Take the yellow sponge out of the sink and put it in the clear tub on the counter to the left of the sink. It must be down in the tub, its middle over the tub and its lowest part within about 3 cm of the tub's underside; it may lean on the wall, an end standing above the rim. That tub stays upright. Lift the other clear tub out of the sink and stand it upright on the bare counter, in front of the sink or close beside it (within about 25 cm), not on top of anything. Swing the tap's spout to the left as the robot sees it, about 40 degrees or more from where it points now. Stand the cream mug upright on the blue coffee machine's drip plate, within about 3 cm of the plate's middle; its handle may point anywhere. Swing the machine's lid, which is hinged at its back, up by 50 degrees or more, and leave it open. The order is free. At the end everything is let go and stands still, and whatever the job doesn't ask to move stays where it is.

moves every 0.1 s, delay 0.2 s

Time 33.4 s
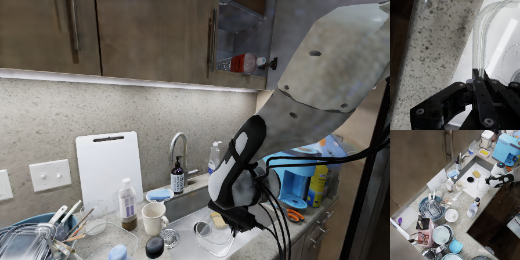C512 R541623366502600508422497562004e566476285

R510492450500517501496
R510492449500518501496
R509492450500517501496
R509493454499516502496
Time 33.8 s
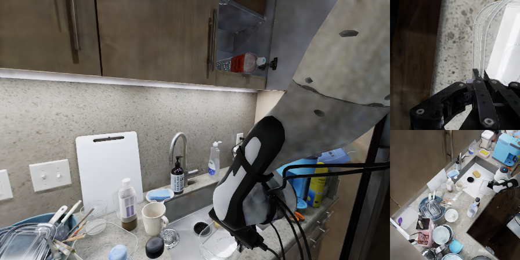C512 R543624352504600508434497575004e567472278

R507493464499512502496
R506497472499509502496
R505500479499506502496
R504503482500504501496
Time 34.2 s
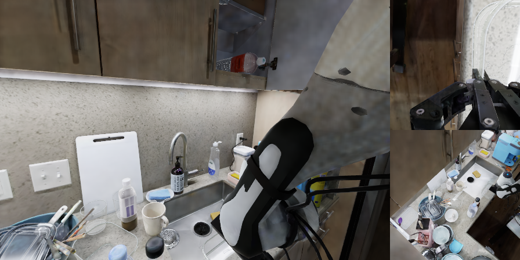C512 R545624342505600507443497582004e568470272

R503504483500503501496
R501503485500503501496
R500501489
R499502492
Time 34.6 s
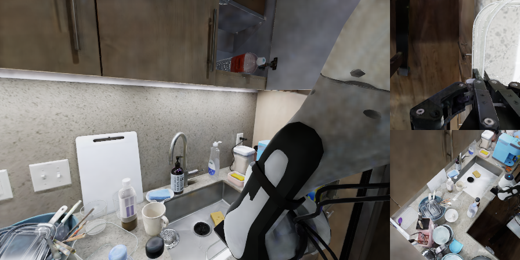C512 R546626337505600507446496584004e568469271

R499504494
R499507495
R500509496
R501507499
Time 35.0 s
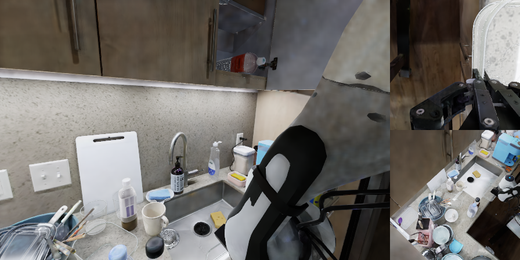C512 R546627335504600507448496585004e568470271

R501505501
R501503501499499501532
R500503501499499501532
R500503501499499500531
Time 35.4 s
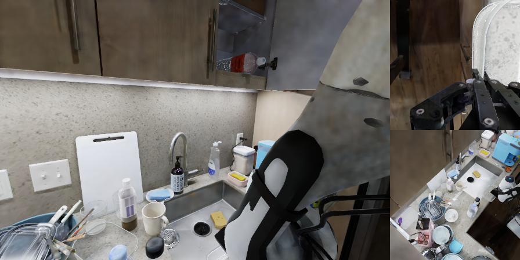C512 R546628335504600508449496586005e567470272

R499501501499499500521
R498501501499499500512
R498501500
hold
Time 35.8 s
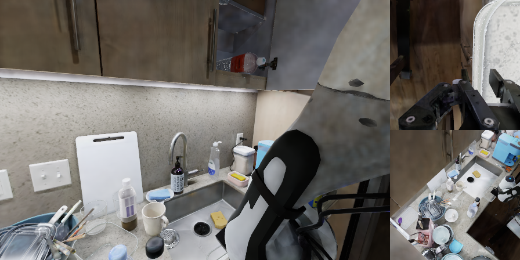C512 R547628335504600507448496586036e568470273

hold
hold
hold
hold
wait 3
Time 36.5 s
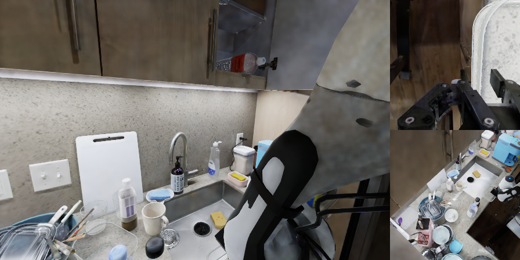C512 R546629335504600507448496585036e567471273

hold
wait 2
R501489500
R500479500
R499468512501496500540
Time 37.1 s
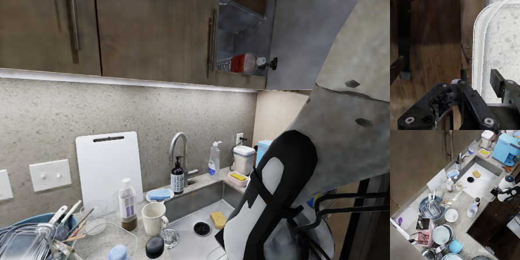C512 R546629335504600506447497585036e568470273

R496460520502493501540
R495468529502490501540
R494478534502488501540
R494488538502486500530
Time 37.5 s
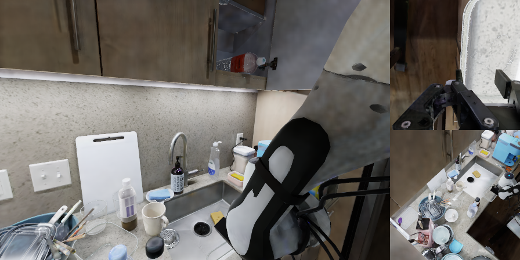C512 R547622341505599509442496581053e570468272

R496495530502489499521
R496498533502488499511
R495501537502486498500
R493502543503484498500
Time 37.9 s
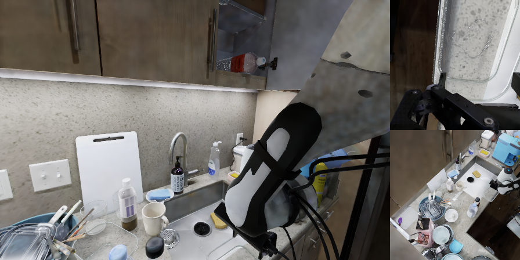C512 R546617354504599512432494573088e572468276

R494503534502487498500
R493504536502487498500
R492504538503486498500
R490504543503484499500
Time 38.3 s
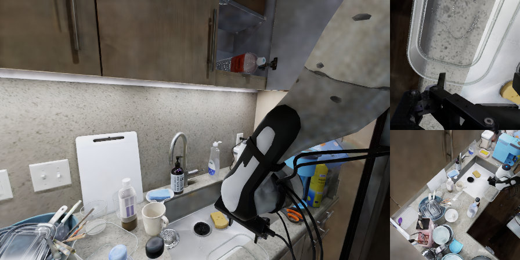C512 R546617365504599515422494562088e570470281

R492503534502488499500
R492505536502487499500
R491506538503486499500
R489508543503484499500
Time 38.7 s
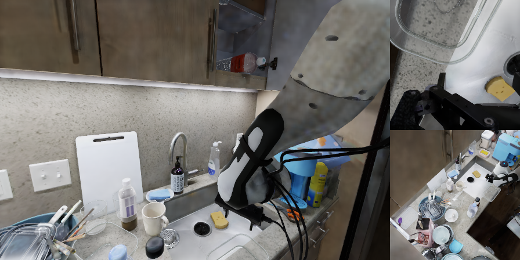C512 R545617377503598518414493551088e570474287

R490507534503487499500
R491511536503487499500
R489513538503486499500
R488516543504484499500
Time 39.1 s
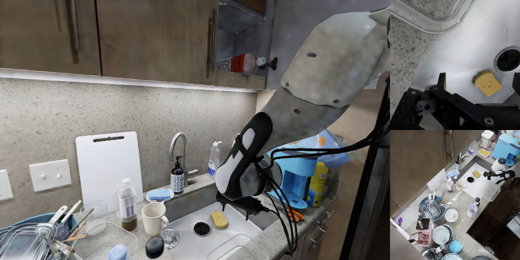C512 R545618387502598521409494540088e570478293

R489513535503488499500
R490517537504488499500
R488520538504487499500
R486523542504485499500
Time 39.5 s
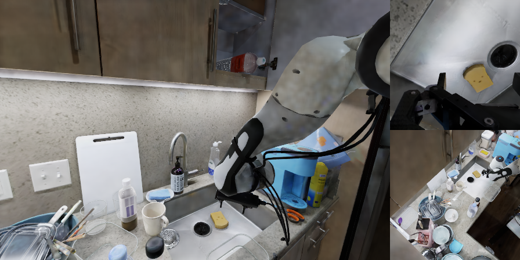C512 R544621399501597523404495526088e570484302

R488519535504488500500
R488521537504488500500
R487522539504487500500
R485524543505485500500
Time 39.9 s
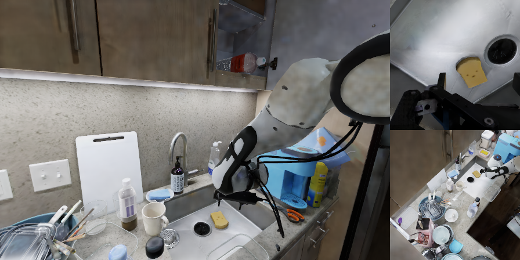C512 R544626408500597524401496515088e570490308

R486520535504488500500
R487522536504488500500
R485523539505487500500
R484524543505485500500
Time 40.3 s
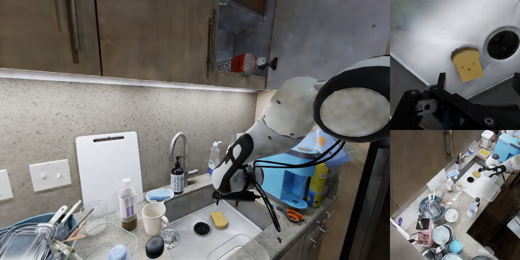C512 R543632420498596527400497502088e573500316

R485520534504488501500
R486522535503488501500
R485523537503487500500
R483522537503487500500
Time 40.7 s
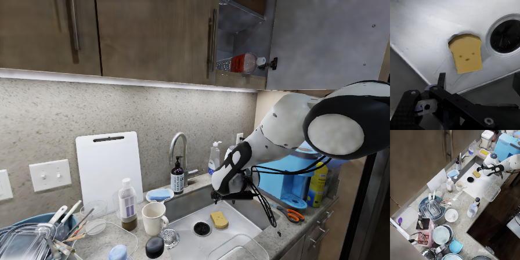C512 R543637430495595530401498490088e575510322

R483527538503487500500
R483532539504486501500
R484527530503489501500
R485533523503491501500
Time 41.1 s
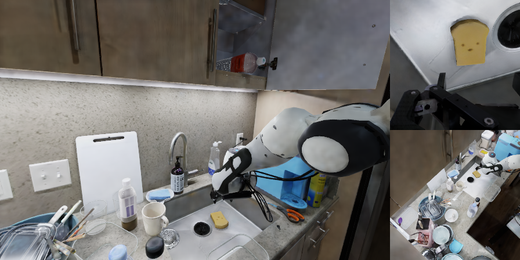C512 R542642439494595530402500479088e579519327

R485536516502493501500
R483536512502494502500
R483527508502495502500
R484524505502497502500
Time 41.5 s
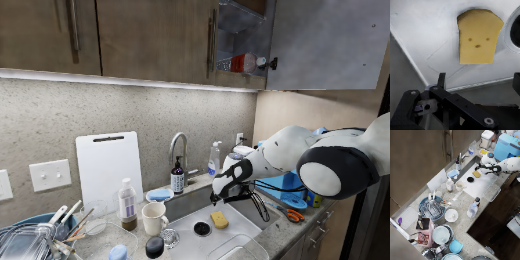C512 R543651445492595531404501472088e583533330

R485520502502498502500
R486517500502498502500
R487516499
R487514499
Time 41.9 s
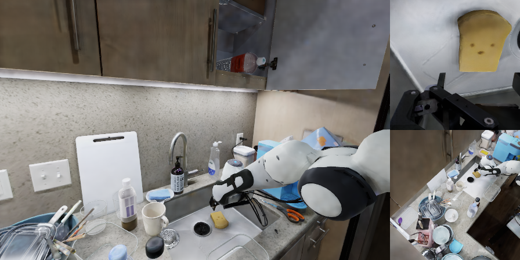C512 R542659446491594532405501469088e585544329

R488512499
R488511499
R488511498
R488511498
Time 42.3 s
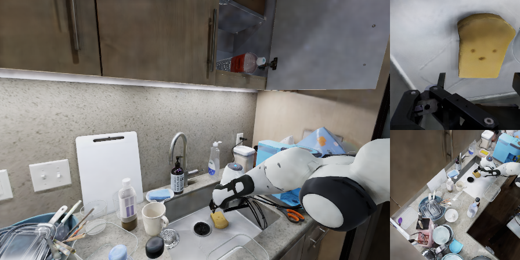C512 R542662446491594532405502468088e586549329

R488508498
R488505498
R489503498
R489502498
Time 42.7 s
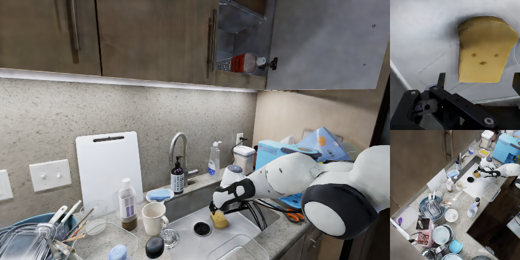C512 R542665446490594532405501468088e587552328

R489501498
R489501497
R490502497
R492502497
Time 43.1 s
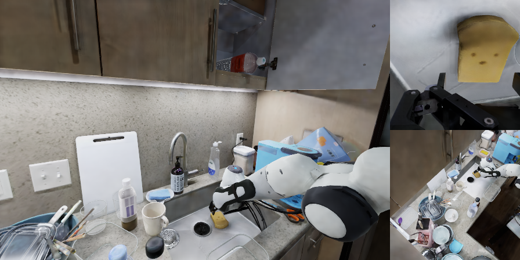C512 R541665446490594532405501468088e588553328

R495501498
R497501499
hold
hold
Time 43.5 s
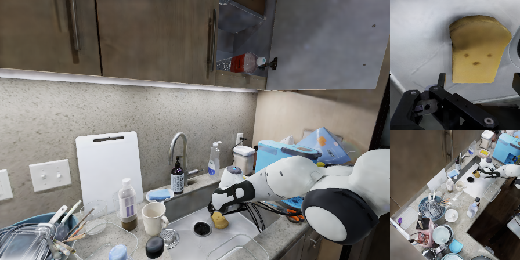C512 R539665446489594533405500468088e588554328

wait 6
R502501498
R503503496500501500500
R504506493500502500500
R505508490
R505509490
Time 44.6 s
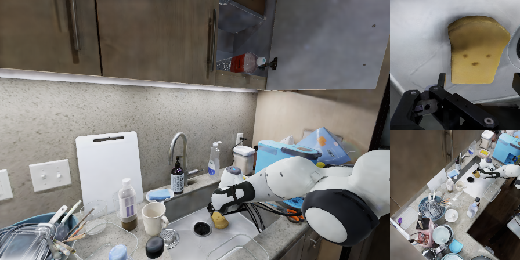C512 R539666445490594532405500469088e587555327

R504508490501502500500
R503508490
R502507490
R502507490
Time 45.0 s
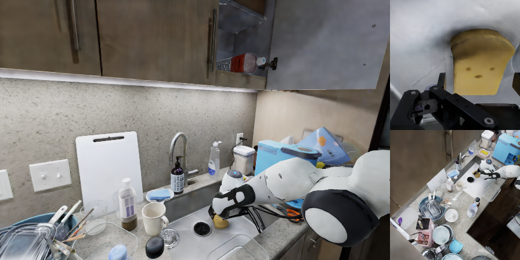C512 R541670443491594532405501470088e587555327

R502507490
R502508490
R502508490
R501505492
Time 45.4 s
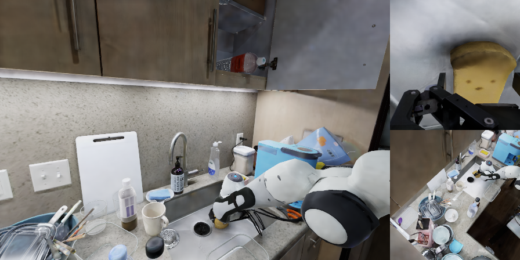C512 R542673441491594532405501470088e586555327

R500502494
R499499496
R498498497
R498497497501501502460
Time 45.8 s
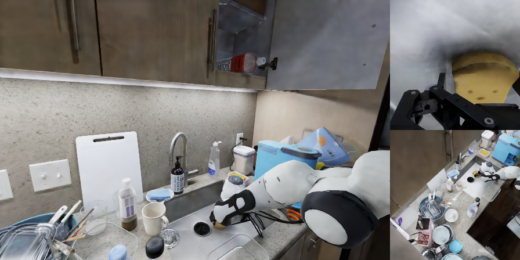C512 R543675439492594532405502470088e586555327

R498497497500501502460
R498499496500501502460
R500500495499501501460
R501501495499500500460
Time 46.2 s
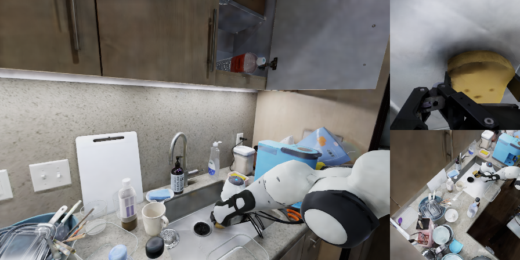C512 R542674440490594534404501471068e586554327

R502502496499499500460
R502501498499499500460
R502501499
hold
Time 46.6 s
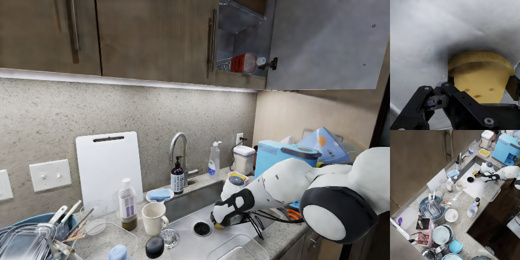C512 R542674439490594533404500472068e585553327

hold
hold
R500493503
R499486504
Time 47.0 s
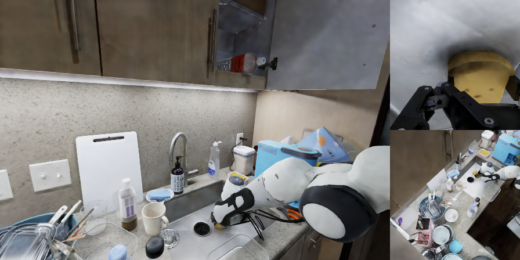C512 R542674438490594533404500471068e585552327

R496473504
R492463502
R481454489500498500490
R472449476499496499490e480429499
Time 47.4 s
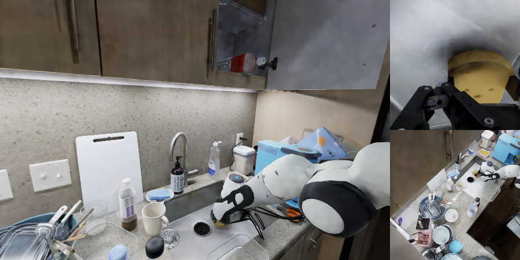C512 R541669440490594533404500470068e583547328

R464447463499494499490e477423493
R463447456499493498490
R466446454499494498490
R470447455499494497490
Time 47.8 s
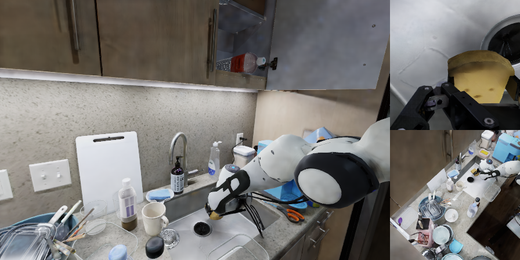C512 R529655434486593533406498465068e578531327

R472446456499494497490
R473446459500494497490
R474446460500495498490
R474447462501495498490
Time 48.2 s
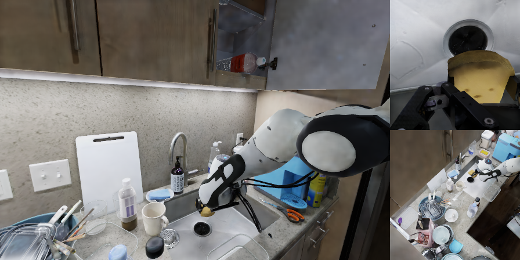C512 R516640421484594530409498458068e573513321

R473449462501495497490
R472451463501496497490
R471453462501496497490
R470456461500497497490
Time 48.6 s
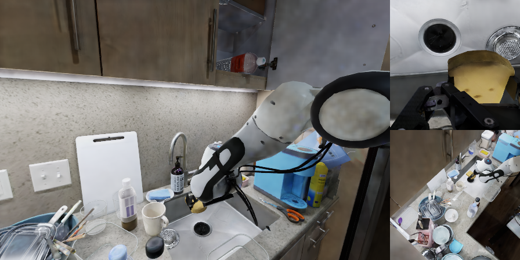C512 R504625409481594530413498450068e570499313

R473462465500498497490
R477467470500499497490
R480472475500499497490
R480475477500500497490
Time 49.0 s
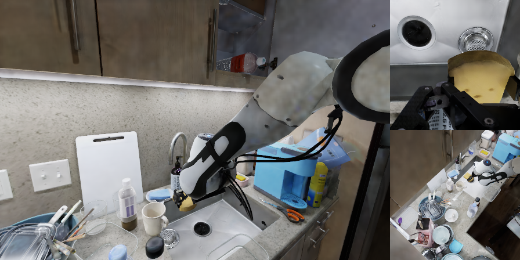C512 R491613396478593528417498444068e567490304

R479476478501500497490
R478477478501500497490
R476478477501500497490
R475479476501500497490
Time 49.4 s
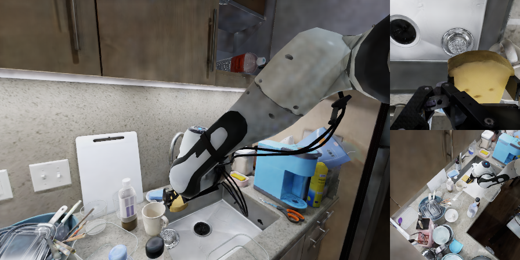C512 R483607386477594527420498440068e566486298

R477481479
R484485487501501497490
R487487492501502497490
R489488496501502498490
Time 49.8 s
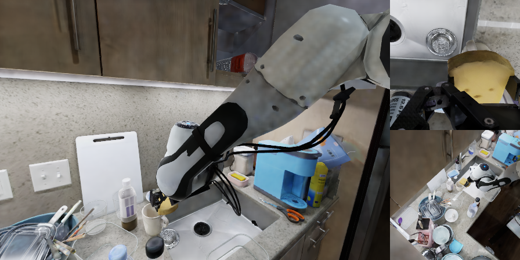C512 R474602376477594526422498437068e564484294

R490488498502502498490
R490489499502502498490
R491490500502503498490
R492491502502503497490
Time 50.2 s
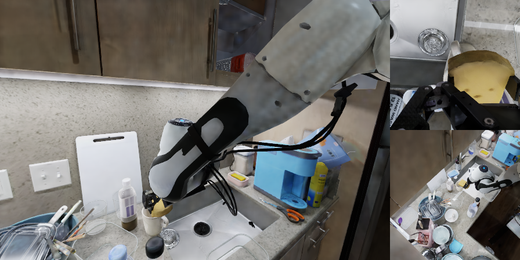C512 R471600372476594525423498436068e564483291

R493491503502503497490
R493491504502503498490
R492491505502503498490
R493491506501503498490
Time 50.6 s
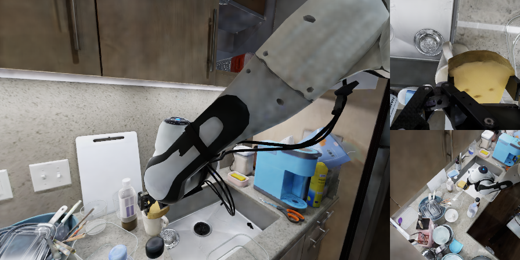C512 R469599369476594525424498435068e563482290

R494492508501504498490
R496493509502504498490
R497494510502504498490
R497494510502504498490
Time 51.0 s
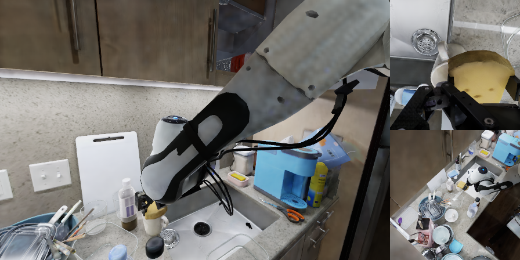C512 R468598368476594524424498435068e563482289

R498494511502504498490
R498495511502504498490
R497496510501503498490
R497498507
